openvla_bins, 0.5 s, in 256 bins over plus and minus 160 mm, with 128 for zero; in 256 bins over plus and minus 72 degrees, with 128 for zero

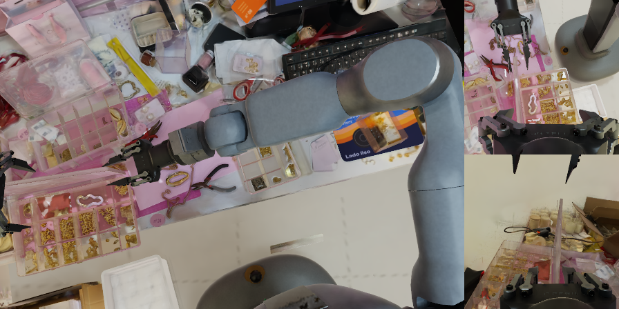R -266 45 923, -89 31 34, -30 -95 9, 37. L -368 82 793, 29 24 93, 4 96 -26, 102. Camera 1074, 0 -25 -97

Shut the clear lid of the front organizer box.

136 182 153 164 111 109 103 128 128 128 128 128 128 254
